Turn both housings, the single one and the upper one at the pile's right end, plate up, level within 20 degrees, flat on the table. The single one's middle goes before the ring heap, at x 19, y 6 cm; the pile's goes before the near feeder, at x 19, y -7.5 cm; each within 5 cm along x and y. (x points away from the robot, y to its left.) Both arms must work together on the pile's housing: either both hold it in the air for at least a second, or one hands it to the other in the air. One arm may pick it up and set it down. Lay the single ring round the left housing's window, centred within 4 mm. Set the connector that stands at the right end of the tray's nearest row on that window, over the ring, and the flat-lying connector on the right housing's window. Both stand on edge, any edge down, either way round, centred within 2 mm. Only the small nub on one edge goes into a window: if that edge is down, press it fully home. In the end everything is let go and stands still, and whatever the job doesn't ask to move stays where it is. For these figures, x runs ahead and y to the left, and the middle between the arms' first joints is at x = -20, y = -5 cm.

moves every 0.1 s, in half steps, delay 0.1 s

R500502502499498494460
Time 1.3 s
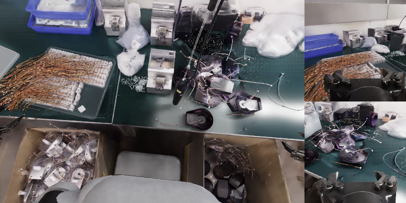C570 R637684280470559575593501536088e601652156 L354683312554528579582500443089e370670182

R501502506501496490460
R497504512502490478460
R498508516503486470471e504478496
R492508521502484466483e504474496
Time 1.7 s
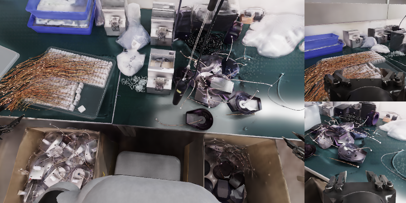C570 R638685281473561574592493539047e601652156 L354683312554528579582500443089e370670182

R494510519502484464492
R492508521502484464500
R492508521502484464500
R492508521502482464500
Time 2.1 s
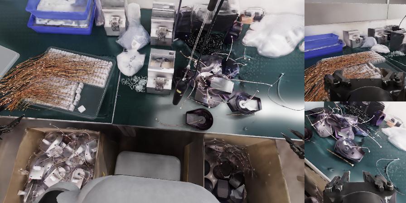C570 R638688286483567573580466550030e601648155 L354683312554528579582500443089e370670182

R492510521502484464500
R492512521502484464500
R490510519502482466500
R492510517502484466500
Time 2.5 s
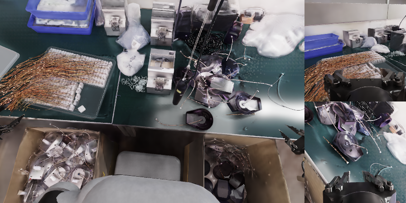C570 R637690290494569572561445557030e601647155 L354683312554528579582500443089e370670182

R492512519502484464500
R490512519502484464500
R490512519502484466500
R490512517502484466500
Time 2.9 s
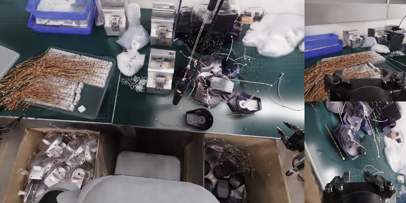C570 R637691294504568574537431562030e601647154 L354683312554528579582500443089e370670182

R492512517502484466500
R492512519502484466500
R492514519502484466500
R490514519502482466500
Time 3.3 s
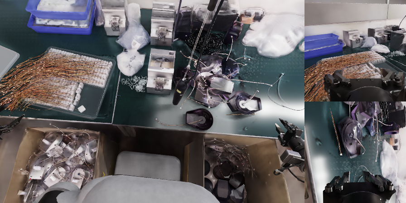C570 R637693298514564576510423563030e600646154 L354683312554528579582500443089e370670182

R490514519500480466500
R492512519499476472500
R494512519497472476500
R504514516495470476500
